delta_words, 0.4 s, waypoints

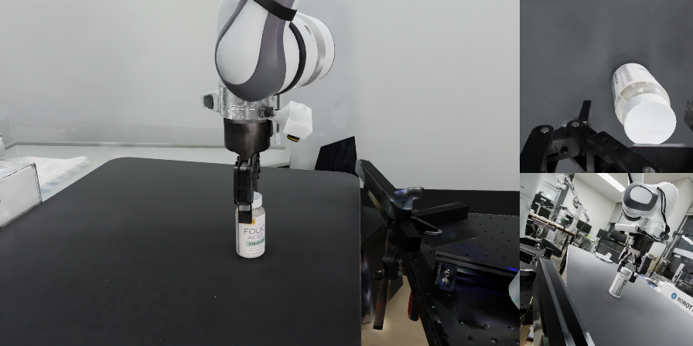R -19 332 680, 1 100 0, -9 1 -100, 88. Camera 409, 0 36 93, 100 0 0

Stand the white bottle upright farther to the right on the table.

R right 2 up 66 near 4 cw 1 close 1
